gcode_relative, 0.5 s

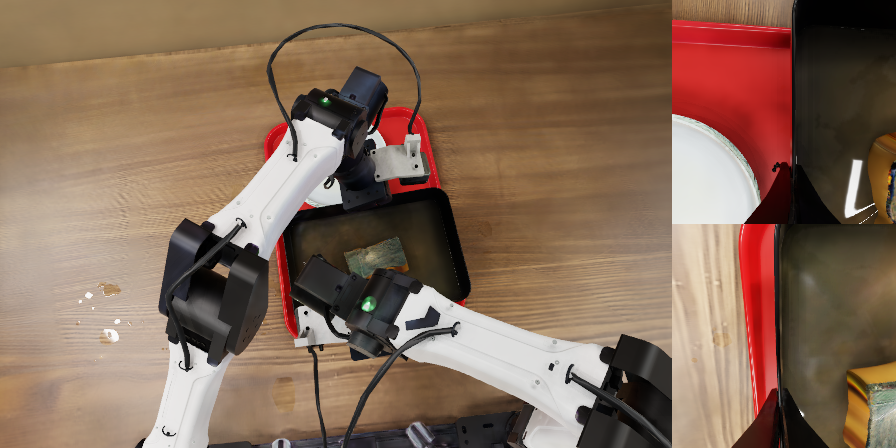R 187 -34 87, 17 -1 -99, 98 7 17, 3. L 370 -78 93, -11 -39 -91, -99 -6 15, 3. Camera 66 12 861, 33 -2 -94, -10 -99 -1

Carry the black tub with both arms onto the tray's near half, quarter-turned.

T1 G91 G1 X-1.8 Y-0.6 Z-18.0 A0.0 B0.0 C-0.2 S0.0
T2 G91 G1 X-3.9 Y0.7 Z-18.3 A0.1 B0.0 C-0.5 S0.0
